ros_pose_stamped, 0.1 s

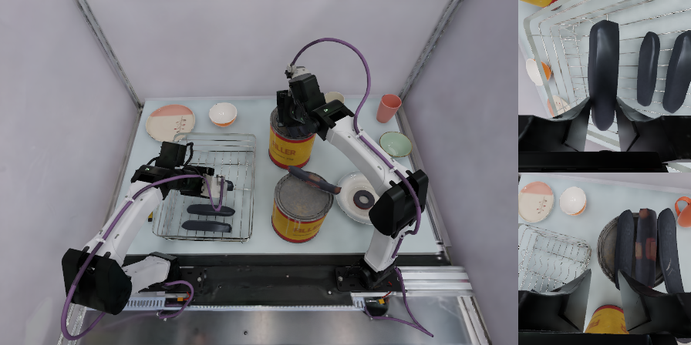R 431 -54 280, 76 29 -59, 25 -96 -15, 43. L 269 206 164, 36 -49 -79, -87 13 -48, 37. Camera -176 11 953, 52 2 -86, 0 -100 -2
right_pose: {position: {x: 0.4309, y: -0.0539, z: 0.2804}, orientation: {x: -0.887, y: -0.080, z: -0.437, w: 0.126}}
right_gripper: {position: 0.0426}
left_pose: {position: {x: 0.2689, y: 0.2056, z: 0.1640}, orientation: {x: 0.577, y: -0.750, z: 0.322, w: 0.007}}
left_gripper: {position: 0.0370}

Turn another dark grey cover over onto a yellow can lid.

right_pose: {position: {x: 0.4077, y: -0.0356, z: 0.3038}, orientation: {x: -0.885, y: -0.058, z: -0.388, w: 0.252}}
right_gripper: {position: 0.0415}
left_pose: {position: {x: 0.2859, y: 0.1852, z: 0.2006}, orientation: {x: 0.496, y: -0.754, z: 0.430, w: -0.037}}
left_gripper: {position: 0.0242}
